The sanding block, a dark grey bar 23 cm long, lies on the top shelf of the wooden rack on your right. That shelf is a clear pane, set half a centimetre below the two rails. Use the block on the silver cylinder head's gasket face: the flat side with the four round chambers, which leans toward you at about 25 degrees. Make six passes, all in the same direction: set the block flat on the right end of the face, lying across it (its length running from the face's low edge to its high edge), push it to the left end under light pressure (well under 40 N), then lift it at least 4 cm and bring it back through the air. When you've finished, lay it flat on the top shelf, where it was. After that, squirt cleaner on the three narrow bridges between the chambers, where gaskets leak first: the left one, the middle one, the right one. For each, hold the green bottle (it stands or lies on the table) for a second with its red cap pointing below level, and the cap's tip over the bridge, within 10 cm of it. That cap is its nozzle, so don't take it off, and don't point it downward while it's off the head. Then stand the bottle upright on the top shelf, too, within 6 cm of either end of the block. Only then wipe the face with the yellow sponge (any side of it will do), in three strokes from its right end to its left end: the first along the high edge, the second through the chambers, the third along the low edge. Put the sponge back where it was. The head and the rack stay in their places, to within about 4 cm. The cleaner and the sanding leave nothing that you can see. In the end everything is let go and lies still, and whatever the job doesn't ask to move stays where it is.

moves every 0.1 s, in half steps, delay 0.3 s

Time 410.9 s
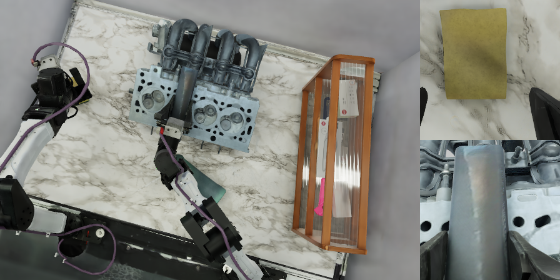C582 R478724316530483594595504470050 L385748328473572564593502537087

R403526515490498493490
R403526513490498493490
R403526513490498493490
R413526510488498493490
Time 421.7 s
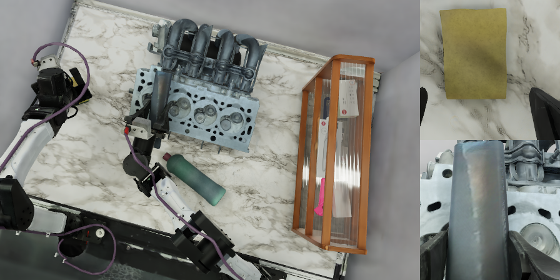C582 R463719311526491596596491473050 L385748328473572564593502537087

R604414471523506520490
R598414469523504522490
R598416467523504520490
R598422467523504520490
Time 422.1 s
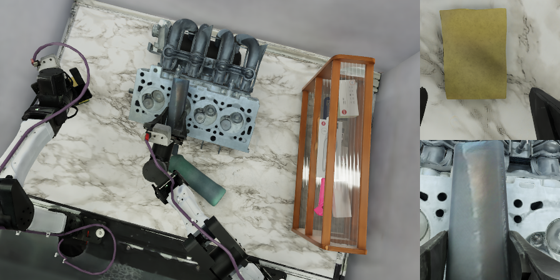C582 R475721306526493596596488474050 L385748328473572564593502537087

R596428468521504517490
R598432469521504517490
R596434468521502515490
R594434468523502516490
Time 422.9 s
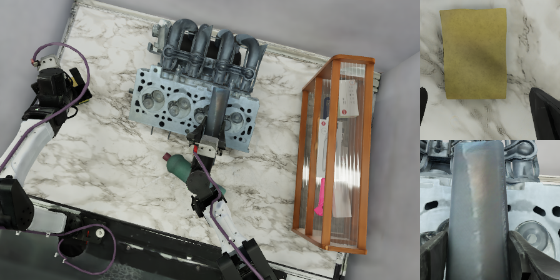C582 R506718297527495596596492473050 L385748328473572564593502537087

R583472488523502512490
R571486493521502509490
R554500502522502507490
R537504513522502507490
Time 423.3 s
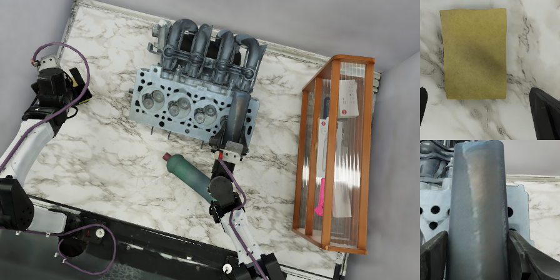C582 R520718294527494596596494472050 L385748328473572564593502537087

R521506519522500507490
R515504517522502505490
R515490513524504506490
R515496513520506505490
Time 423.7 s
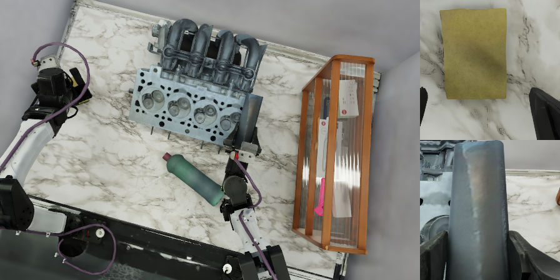C582 R528724295527495596596495473050 L385748328473572564593502537087

R517500511514506503490
R519508511510508503490
R509508513506508502490
R499508514502510500490
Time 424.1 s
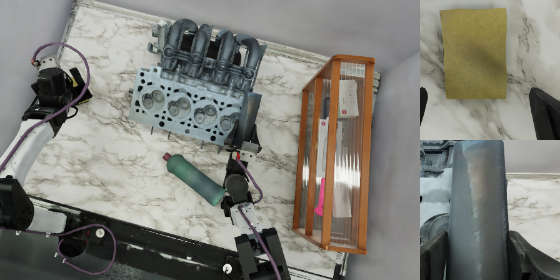C582 R528726297525489596597499475050 L385748328473572564593502537087

R479508521500510500490
R458510525498508500490
R438512528496510498490
R426514527494510498490
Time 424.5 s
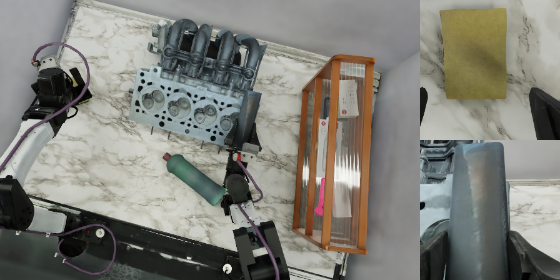C582 R527726298525485596597502475050 L385748328473572564593502537087

R424514527492512495490
R428514527492512495490
R432514527492514495490
R436514526494516496490
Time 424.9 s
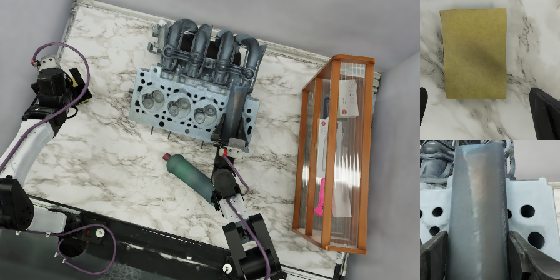C582 R516726302523484596597504477050 L385748328473572564593502537087

R432514525492516495490
R430516525492514495490
R432516525492514495490
R430516525492514493490
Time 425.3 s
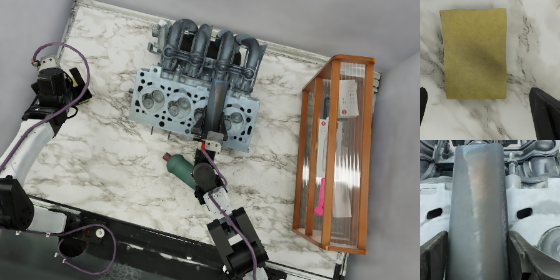C582 R502726306523484596597504477050 L385748328473572564593502537087

R430518525492514493490
R428518525490512493490
R426520525490512493490
R426520525490512493490
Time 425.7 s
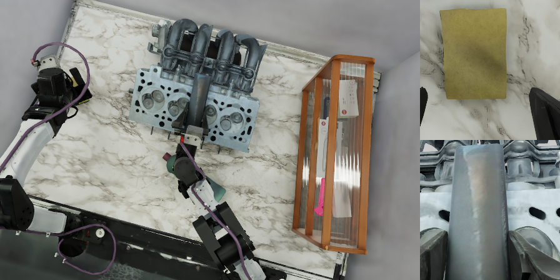C582 R489725311524483595597505476050 L385748328473572564593502537087

R428520525490512493490
R426522523491512491490
R424522523489512491490
R426522523489510491490
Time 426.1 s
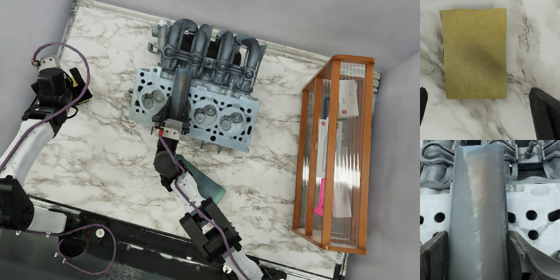C582 R476725315525483595597505476050 L385748328473572564593502537087

R424524523489510491490
R424524523489510491490
R426524523489510491490
R435526518487510489490
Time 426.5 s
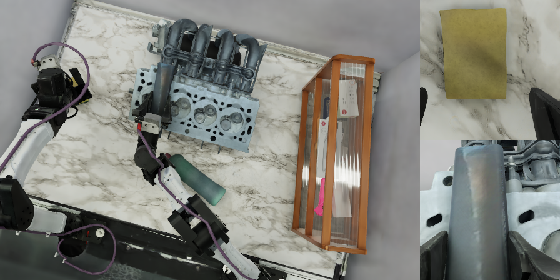C582 R464725319525482595597506475050 L385748328473572564593502537087

R445526514487510489490
R464496494487510489490
R482466477487510489490
R503424452489510489490
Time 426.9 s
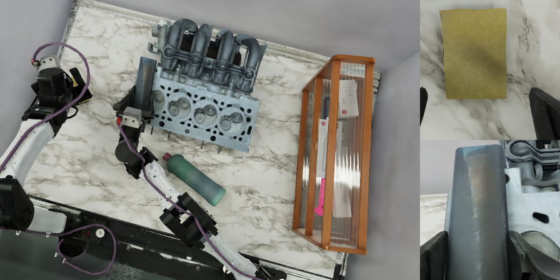C582 R450725323526482595597507475050 L385748328473572564593502537087

R520382437491510491490
R555380436494510496490
R580380443504510504490
R597390455509510511490
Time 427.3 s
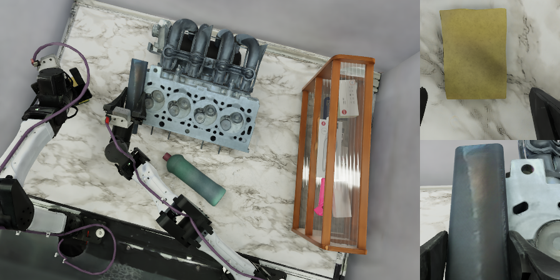C582 R444726322524486596597501475050 L385748328473572564593502537087

R603410461513510513490
R612424470515510515490
R612426474515508517490
R610420471517506517490
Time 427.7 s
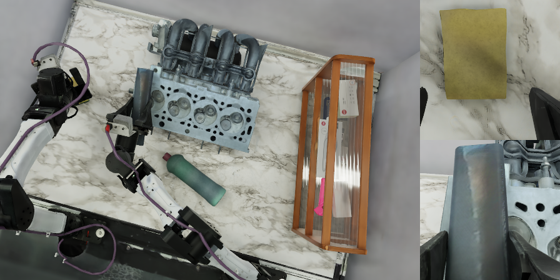C582 R451720313524491597597492475050 L385748328473572564593502537087

R604408469521504521490
R596404468523504522490
R596406468525504522490
R598414469523504522490
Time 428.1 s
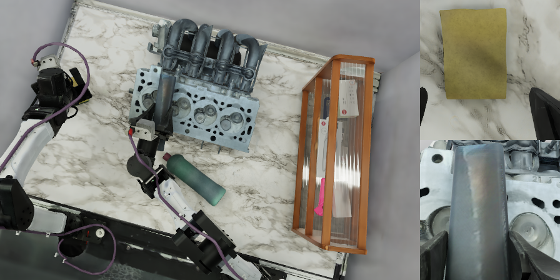C582 R467722309526493596596488473050 L385748328473572564593502537087

R600424469521504519490
R600428469521504517490
R598426469521504517490
R596428468523502518490
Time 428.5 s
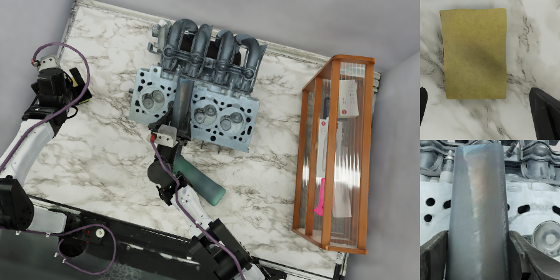C582 R481719305526493596596490473050 L385748328473572564593502537087

R597428466523502518490
R597428466523502516490
R594430468523504516490
R594432468523504514490
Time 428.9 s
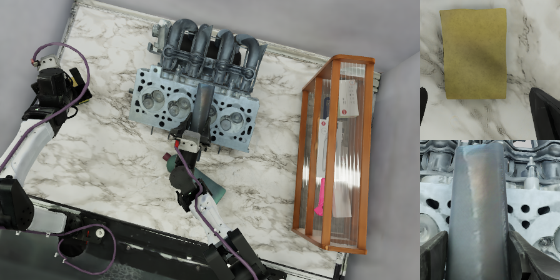C582 R495719301526494596596491473050 L385748328473572564593502537087

R592432470523502514490
R586436470523502514490
R566436476523502512490
R549446483523502512490
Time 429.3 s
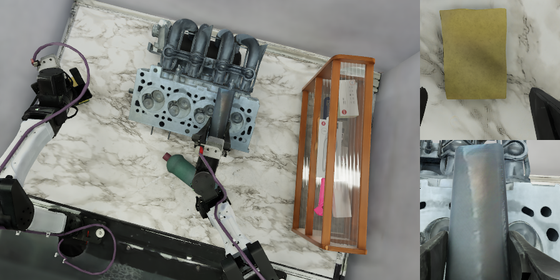C582 R509718297527494596596492473050 L385748328473572564593502537087

R537458490521502509490
R537464492521502509490
R538462495521504509490
R536458494523506510490
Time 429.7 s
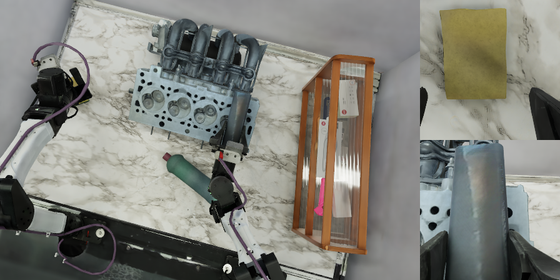C582 R519718294527494596596494473050 L385748328473572564593502537087

R530456496523506510490
R526458496524506508490
R528460496522506507490
R530464496522506507490
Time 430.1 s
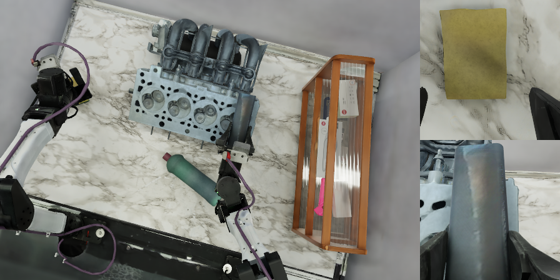C582 R523720294526495597596495474050 L385748328473572564593502537087

R528466496520508507490
R522464496520508507490
R516462497520508505490
R514462497520508505490
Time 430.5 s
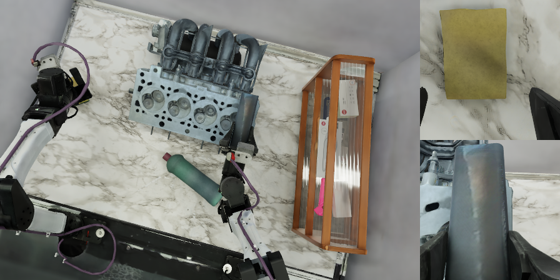C582 R525720294525494597597496475050 L385748328473572564593502537087

R514462495520508505490
R514464495520508505490
R514466495518508505490
R512470497516506505490
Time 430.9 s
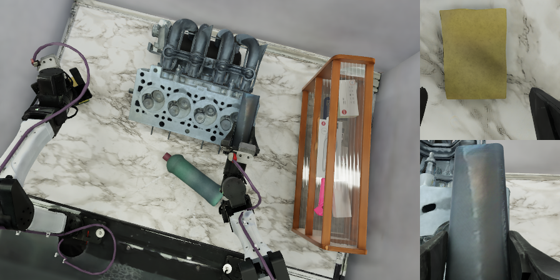C582 R525720294525494597597496475050 L385748328473572564593502537087

R512476499512506503490
R508484499508504503490
R506492498
hold
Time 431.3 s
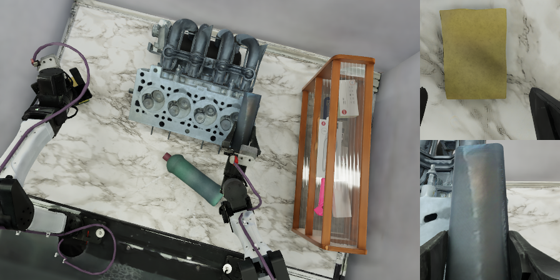C582 R526717294526489596596500474050 L385748328473572564593502537087

hold
R498504500
R498504500
R498504500
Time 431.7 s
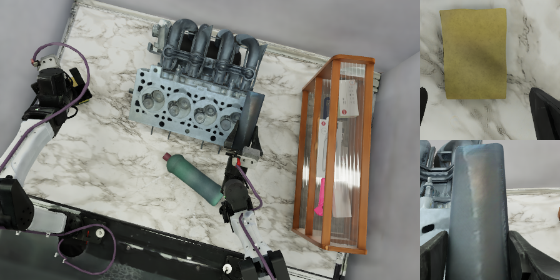C582 R527715293528486595596502472050 L385748328473572564593502537087

R498504500
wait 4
R505522508
R513542515
R515554521
R511550521
R501528518506498502490
R497506518512496503490
R497510518508496503490
R499516518506496500490
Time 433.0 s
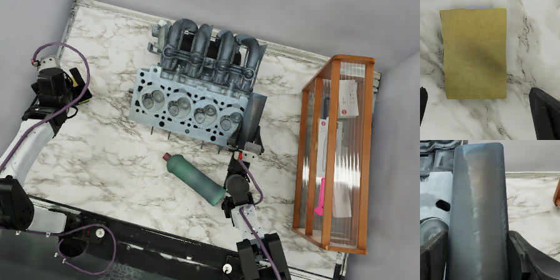C582 R530725296530491595595499470050 L385748328473572564593502537087

R489514519
R477512520
R456512527
R436512532
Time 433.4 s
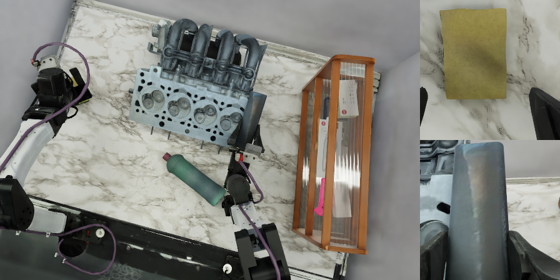C582 R530726297529486595596501471050 L385748328473572564593502537087

R415514536
R403518538492500497490
R405516536492502495490
R409516536490504495490
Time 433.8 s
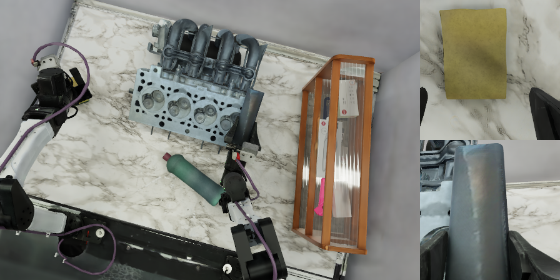C582 R526725299529483594596504471050 L385748328473572564593502537087

R411516534490504493490
R415518534490506493490
R411518534490504493490
R408518532490504493490
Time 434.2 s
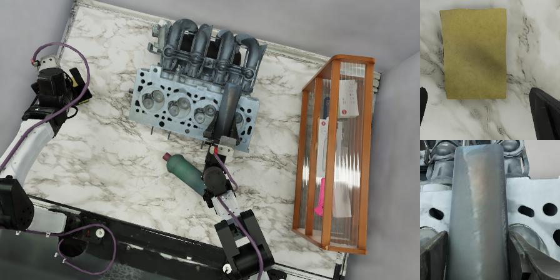C582 R513726303527483595596505474050 L385748328473572564593502537087

R410520530489504491490
R408520532489504491490
R406520532489504491490
R408522532489502491490
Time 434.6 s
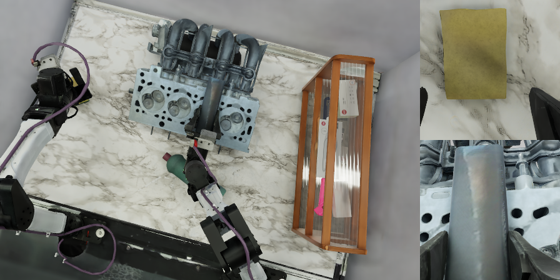C582 R499725308528482594596506472050 L385748328473572564593502537087

R406522530487502489490
R404524530487502489490
R404524530487502489490
R400524529487500489490
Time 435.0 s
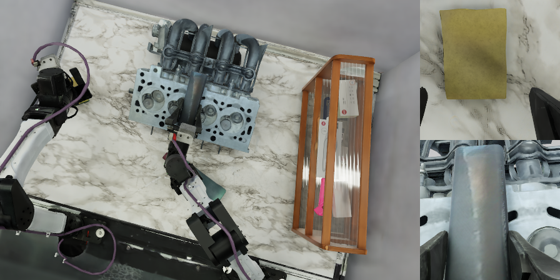C582 R485725312529482594596507471050 L385748328473572564593502537087

R400526527487500487490
R402526527485500487490
R400526527485500485490
R398528527485500485490
